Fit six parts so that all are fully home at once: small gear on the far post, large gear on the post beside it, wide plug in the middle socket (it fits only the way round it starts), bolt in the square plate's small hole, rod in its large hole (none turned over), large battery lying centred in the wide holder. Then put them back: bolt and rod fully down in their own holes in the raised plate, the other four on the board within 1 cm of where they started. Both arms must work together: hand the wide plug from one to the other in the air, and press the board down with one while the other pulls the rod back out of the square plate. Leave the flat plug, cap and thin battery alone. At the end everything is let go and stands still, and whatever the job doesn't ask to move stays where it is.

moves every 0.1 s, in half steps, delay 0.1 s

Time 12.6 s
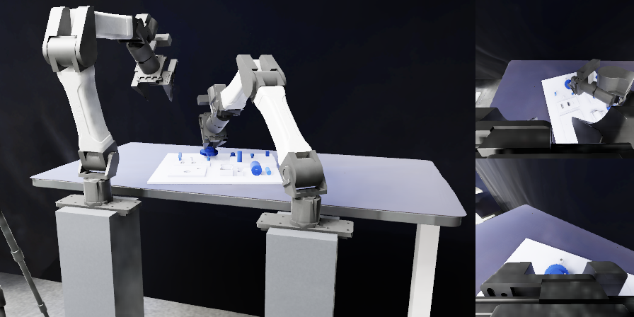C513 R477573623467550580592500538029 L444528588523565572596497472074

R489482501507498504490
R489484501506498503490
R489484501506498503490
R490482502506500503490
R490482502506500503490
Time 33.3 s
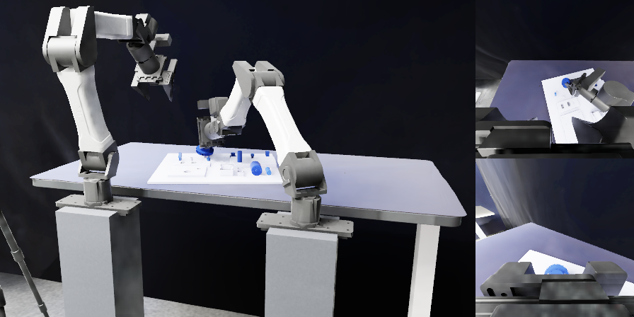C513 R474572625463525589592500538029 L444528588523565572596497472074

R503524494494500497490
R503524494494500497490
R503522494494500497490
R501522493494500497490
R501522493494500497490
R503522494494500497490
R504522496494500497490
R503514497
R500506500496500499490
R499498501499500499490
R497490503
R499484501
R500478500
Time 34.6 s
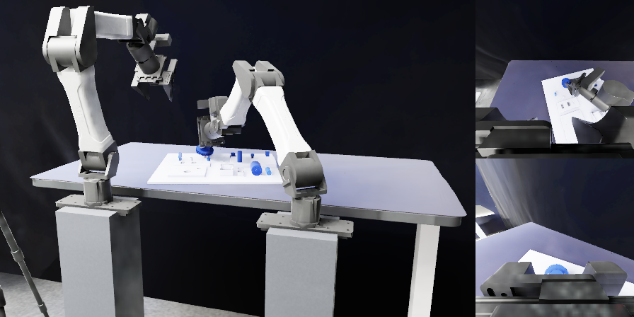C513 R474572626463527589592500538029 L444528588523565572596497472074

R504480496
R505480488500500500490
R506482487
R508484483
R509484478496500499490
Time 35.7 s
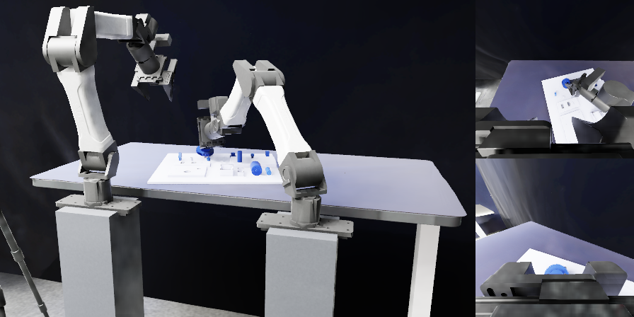C513 R474573624463528589592500538029 L444528588523565572596497472074

R504480490
R503474494
R500476500
R497474506507500504490
R495474509510500504490
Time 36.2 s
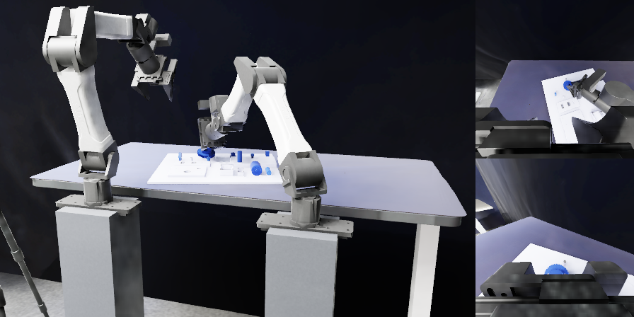C513 R476574622463533587592500538029 L444528588523565572596497472074

R495474509510500504490
R496474510510500504490
R496474510510500504490
R496476510510500504490
R498476509507500504490
R499480507506500503490
R499484504
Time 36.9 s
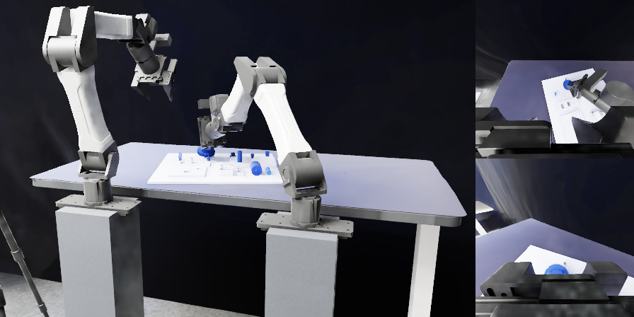C513 R475573622463530588592500538029 L444528588523565572596497472074

R497488503
R497490503
R499494501
R499496501
R499496501
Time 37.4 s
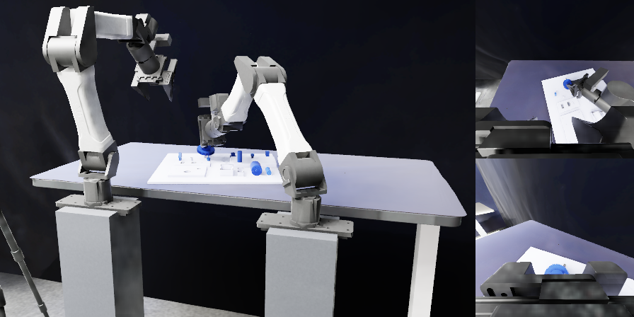C513 R475571622463529588592501539029 L444528588523565572596497472074

R499496501
R499496501
R500498503496500499490
R499496504493500496490
R499498504484500494490
R500504503474500490490
R504516498471500487490
R505532491467498486490
R509552484468498487490
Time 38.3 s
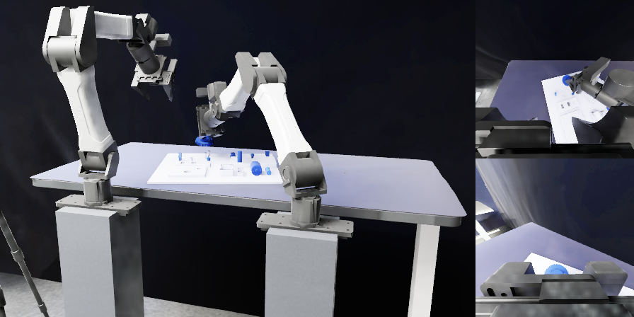C513 R474563626464534587592500539029 L444528588523565572596497472074

R510566482468498487490
R510572482474500490490
R511570485478500491490
R508570488483500492490
R508566491484500494490
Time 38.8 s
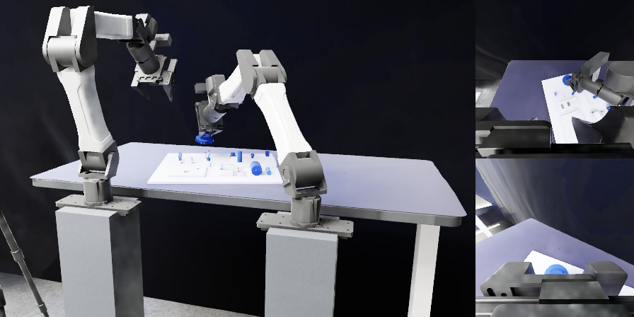C513 R474563624464542584592501539029 L444528588523565572596497472074

R508558494487500494490
R507548495490500496490
R504528498494500497490
R503504503
R502490504
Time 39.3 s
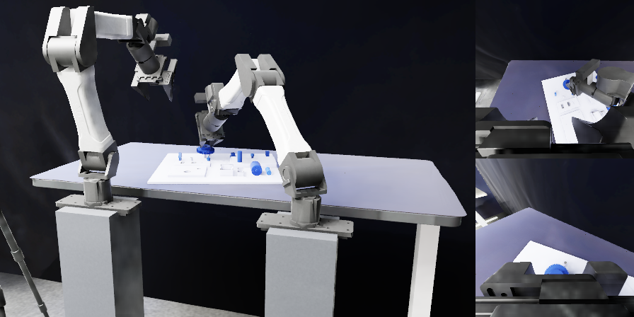C513 R475572623466549580592501539029 L444528588523565572596497472074

R500488506
R499488504
R499488504
R499488504
R497488503
R499490504
R499490504
R497490503
R499492501
R499494501
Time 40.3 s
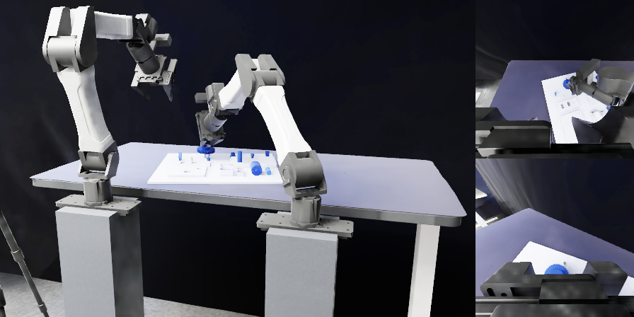C513 R475572623465548581592501539029 L444528588523565572596497472074

R499494501
R500496500
R500496500
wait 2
R497500497
R496504496
R494508497
R494514495
R494518495
R495524493
R497532492
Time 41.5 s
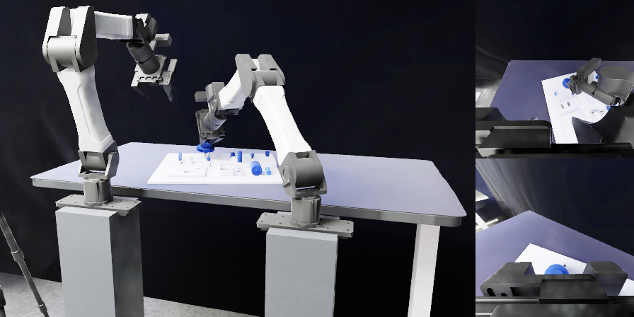C513 R475570624465545582592501539029 L444528588523565572596497472074

R498538490
R499544489494500497490
R501550487493500496490
R502552486490500496490
R502552486490500496490
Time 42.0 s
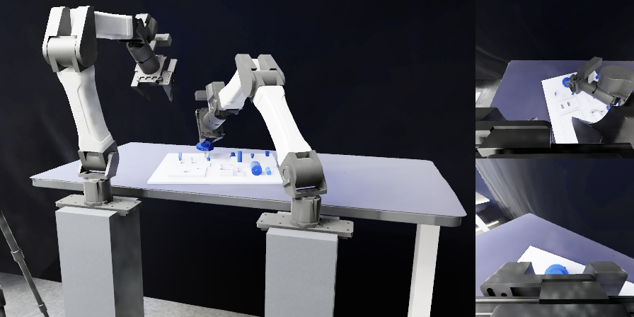C513 R474569625464543583592501539029 L444528588523565572596497472074

R501552487490500496490
R499552489490500496490
R498552490490500496490
R498550493490500496490
R497542494493500496490
R497534497493500496490
R496528499494500497490
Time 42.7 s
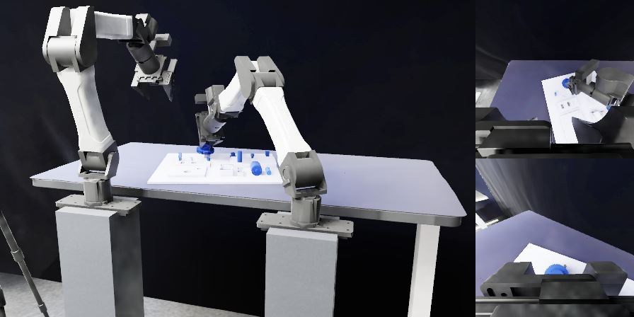C513 R474573625465545582592501539029 L444528588523565572596497472074

R496524502494500497490
R494522500494500497490
R496522499494500497490
R497526494493500496490
R498528493493500496490
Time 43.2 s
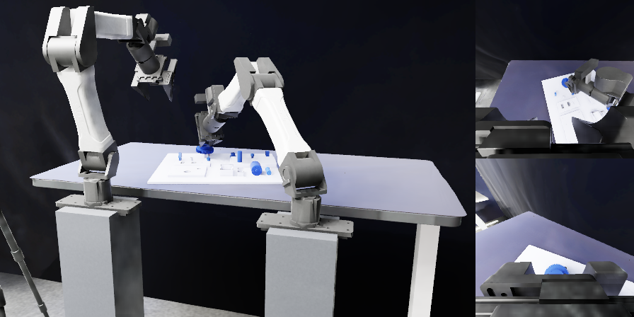C513 R474572626465544582592501539029 L444528588523565572596497472074

R500530492493500496490
R498530493493500496490
R498526493493500496490
R500520494494500497490
R504520493494500497490
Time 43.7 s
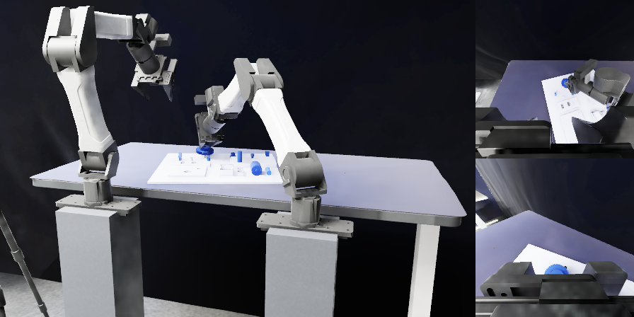C513 R474573626465545582592501539029 L444528588523565572596497472074

R504520493494500497490
R504520493
R502520491
R502522489
R502524489
R504526487
R505526486
R506528484
R508528483494500497490
R509528478494500497490
R510528477493500496490
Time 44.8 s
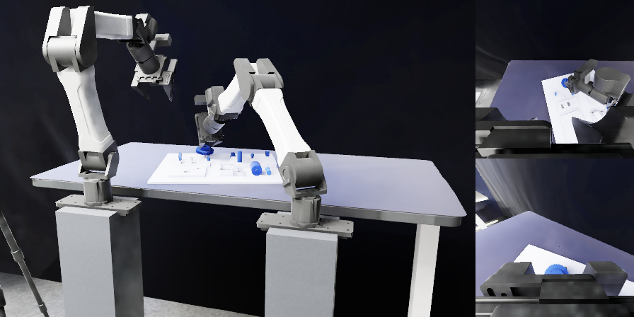C513 R474573626465544583592501539029 L444528588523565572596497472074

R510528477491500498490
R511528475490500496490
R513528474490500496490
R513528474488500495490
R513530474488500495490
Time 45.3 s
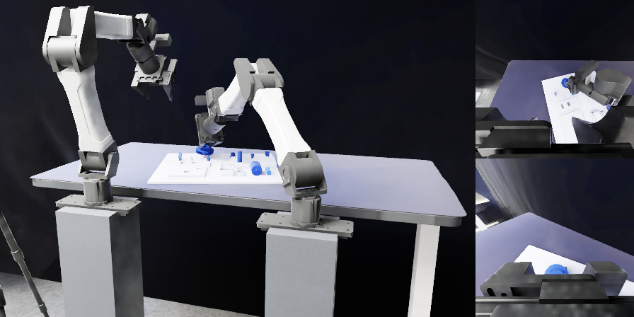C513 R474573626464542584592501539029 L444528588523565572596497472074

R511530473487500494490
R510528474487500494490
R511530473486500495490
R513530474486500495490
R511528475486500495490
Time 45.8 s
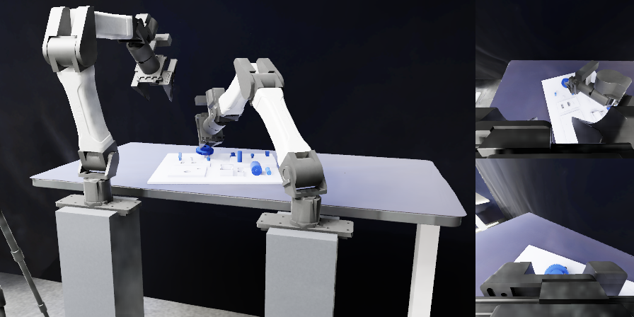C513 R474573626464542584592501539029 L444528588523565572596497472074

R509528475487500494490
R509528475487500494490
R509528478488500495490
R509526481488500495490
R509526481488500495490
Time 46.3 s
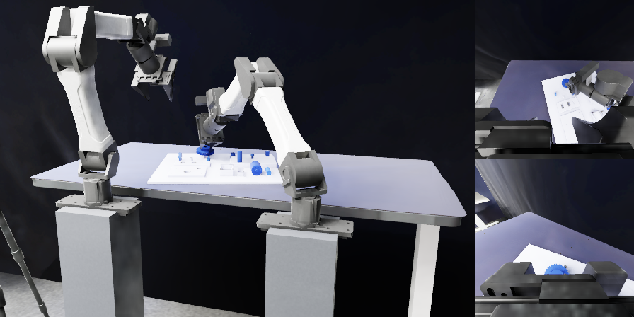C513 R474573625464543583592500539029 L444528588523565572596497472074

R506524484490500496490
R505516488491500498490
R505516488491500498490
R504516490491500498490
R502514491490500496490
R503512494488500495490
R503512494486500495490
R503512497486500495490
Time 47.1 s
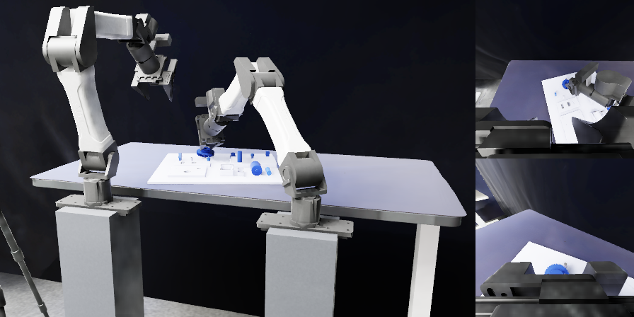C513 R474574624465546582592501539029 L444528588523565572596497472074

R500512497486500495490
R500512497487500494490
R501514499487500494490
R501516499486500495490
R501516499486500495490
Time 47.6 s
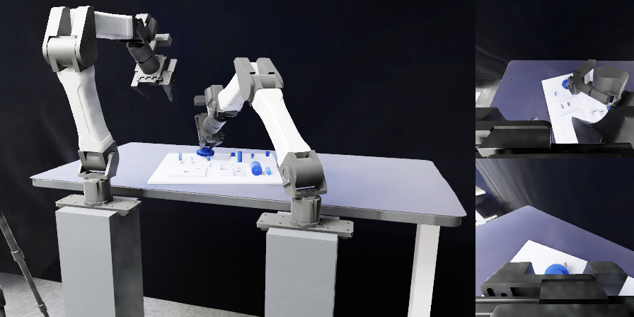C513 R474574625466551579592501539029 L444528588523565572596497472074

R500516500486500495490
R500518500487500494490
R499522501488500495490
R499526501488500495490
R499528501490500496490
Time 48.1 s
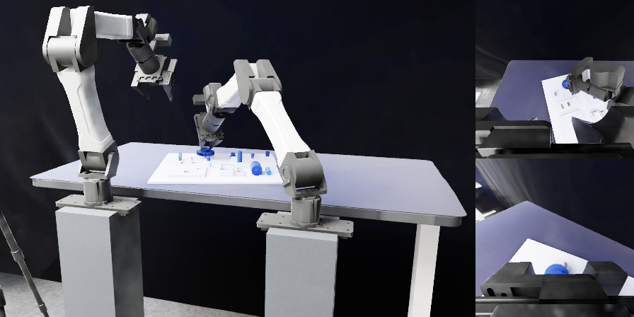C513 R474575625467556576592500540029 L444528588523565572596497472074

R499528501490500496490
R499522501491500498490
R499516501494500497490
R499514501
R499512501
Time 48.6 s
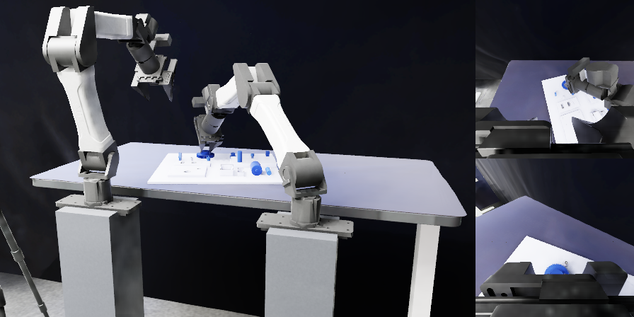C513 R474577625468559574592500540029 L444528588523565572596497472074

R499512501
R501512501
R501512501
R499512501
R499512501
R499510501
R499510504
R497508506
R497508506
R496508507
R497508506
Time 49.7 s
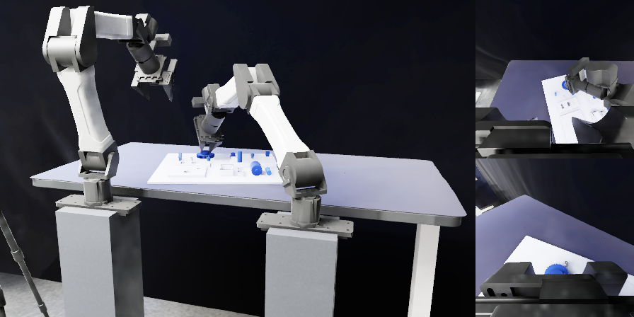C513 R474577625468560573592500540029 L444528588523565572596497472074

R497506506
R497506506
R496506507
R497506506
R497504506
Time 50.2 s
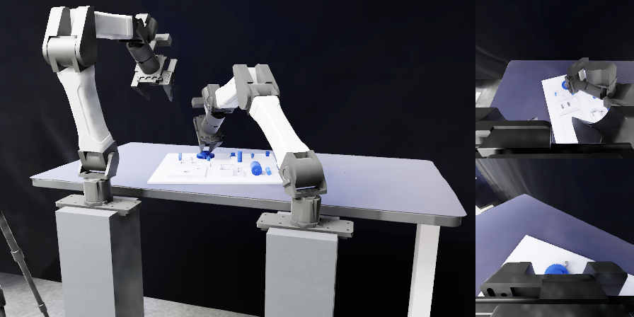C513 R474578625468561573592500540029 L444528588523565572596497472074

R497500506
R497498506
R496494507
R495490509
R495490509501502501523
R496490510503502503523
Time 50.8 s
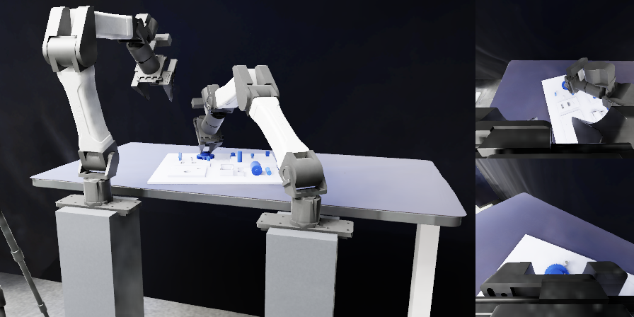C513 R474578625469562572592500540030 L444528588523565572596497472074

R496490510503502503522
R491484516509500505500
R488484516509498505500
R488484516510500507500
R490484518510500507500
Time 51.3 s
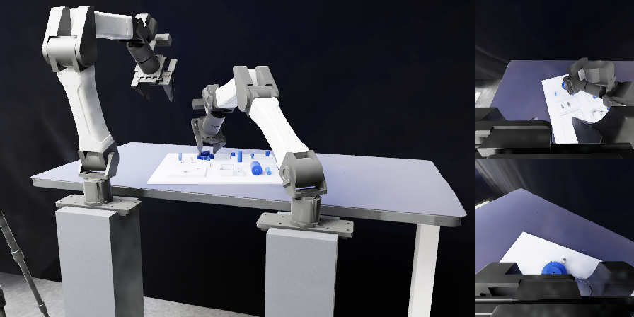C513 R476579624471564571592500538052 L444528588523565572596497472074

R490470518509498505500
R491454516507498504500
R509428511510502504500
R528402501514504505500
R556402494520510507485
R576404488525512509485
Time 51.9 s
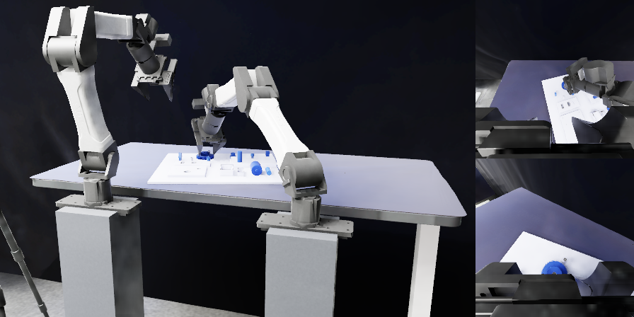C513 R477579622471566569592500539041 L444528588523565572596497472074

R594402501532516513500
R573400523536514514505
R565396532540514512500
R551398530542512513500
R548394524543512512500
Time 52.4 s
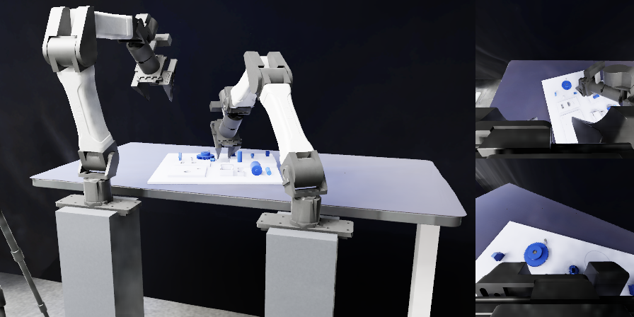C513 R490580616474564573594502533037 L444528588523565572596497472074

R554396524537514509500
R557408527533514508500
R560418529530516506500
R562426529527518503500
R567430528524518500500
